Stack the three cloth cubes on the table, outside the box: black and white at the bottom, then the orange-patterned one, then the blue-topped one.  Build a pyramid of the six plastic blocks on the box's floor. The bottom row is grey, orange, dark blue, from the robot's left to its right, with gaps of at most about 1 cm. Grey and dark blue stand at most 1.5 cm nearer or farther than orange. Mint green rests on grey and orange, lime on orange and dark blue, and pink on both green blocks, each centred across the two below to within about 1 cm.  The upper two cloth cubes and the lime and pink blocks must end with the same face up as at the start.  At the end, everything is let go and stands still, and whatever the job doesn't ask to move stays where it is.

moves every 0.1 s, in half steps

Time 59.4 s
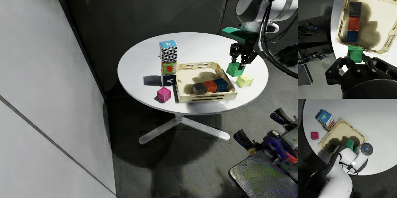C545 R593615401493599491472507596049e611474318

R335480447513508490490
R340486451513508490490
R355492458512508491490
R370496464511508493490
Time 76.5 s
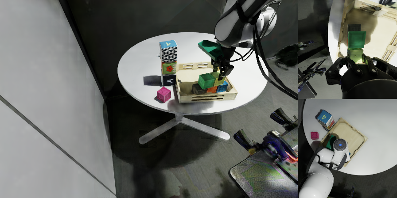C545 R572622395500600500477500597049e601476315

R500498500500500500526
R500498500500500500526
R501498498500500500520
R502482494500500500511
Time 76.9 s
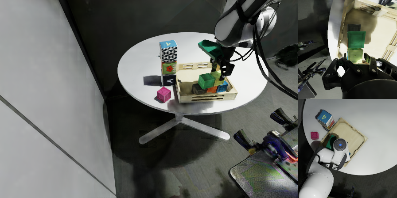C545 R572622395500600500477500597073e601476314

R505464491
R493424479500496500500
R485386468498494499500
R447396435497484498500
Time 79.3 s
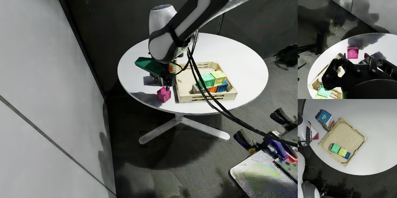C545 R502624384499600500430499572075e577497315

R506498502
hold
hold
hold
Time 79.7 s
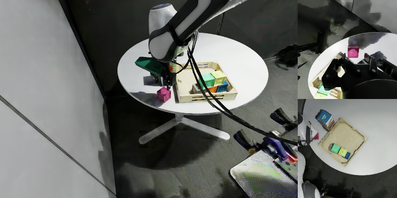C545 R503624384500600500430500571075e577497315

hold
hold
hold
hold
hold
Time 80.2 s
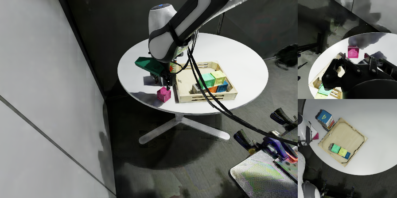C545 R502624384500600500430500572075e577497315

R499518502
R498534503
R495552503
R492564507
R490564510
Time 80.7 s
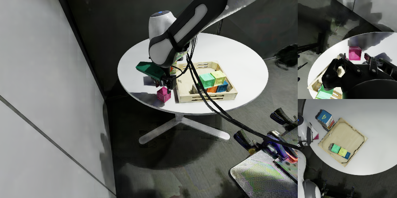C545 R503631384501600498430502572075e576500316

R487562510
R487546510
R487534510
R489512507
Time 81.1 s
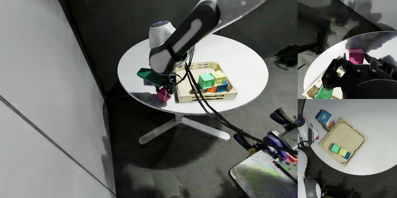C545 R503638384502600498430503572075e574505318

R493498505
R495492503
R495492503
R496492502
R496492502
R496492502
R496492502
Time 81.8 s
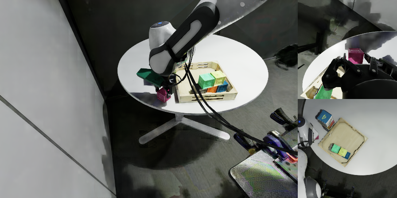C545 R503638384501600499430501572075e574506318

R498494499
R501494496
R504496495
R505496494
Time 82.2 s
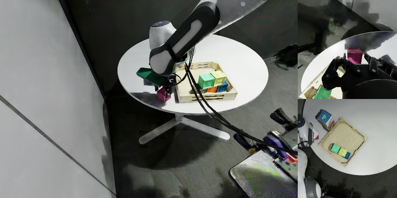C545 R502637385500600500430500572075e574505318

R505498494
R502498494
hold
hold
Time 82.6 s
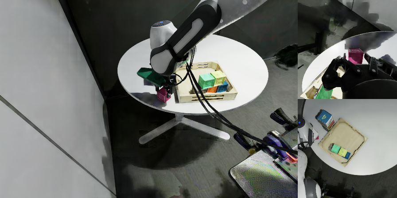C545 R503637384500600500430500572075e574504318

hold
hold
hold
R499502502500500500460
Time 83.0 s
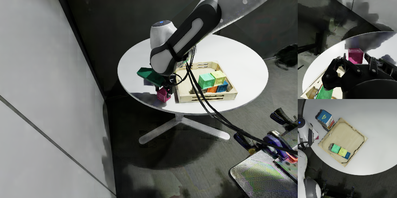C545 R503637384500600500431500572074e574504318

R499500502501500498460
R499500502501500498460
R499500502501500498460
R500500503501500498460
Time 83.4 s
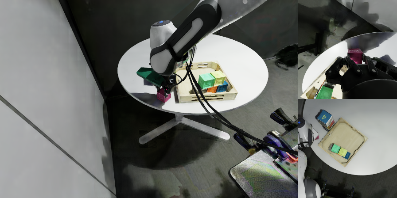C545 R502637384499600500431500572048e574504317

R503502502500500497460
R508482499500500497460
R514462495500500497460
R524408489500502497490
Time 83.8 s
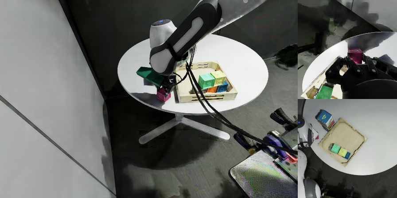C545 R502635384499600500430499572048e575502317

R537358478498504499490
R571332461497512498490
R600324444497520498490
R642362426497530498490
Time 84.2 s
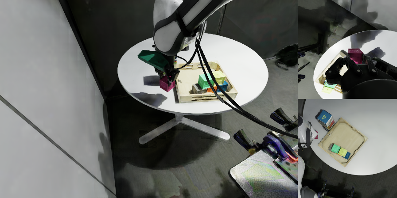C545 R508614383499600501434498575048e582488311

R672402414495538496490
R694438431495544496490
R699456460498548499490
R690462514502548501490
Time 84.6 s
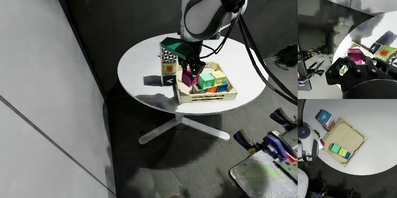C545 R535604376502600499452502587048e596472303

R676462554502546504490
R648470580502542504490
R622478593502538504490
R579496574500528503490
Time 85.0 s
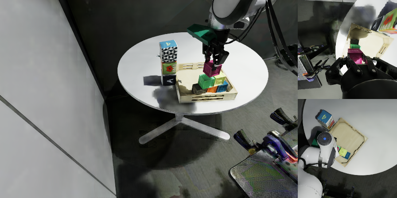C545 R559601387501600499472501596048e605468302

R546510551502518501490
R514512531502508501490
R497510520
R489508517
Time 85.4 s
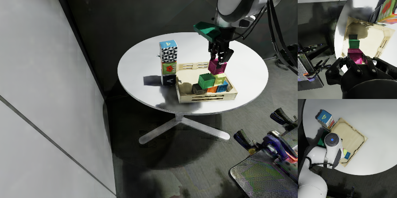C545 R564601390500600499477501597048e606468304

R489504517
R489504517
R489502517
R490502515
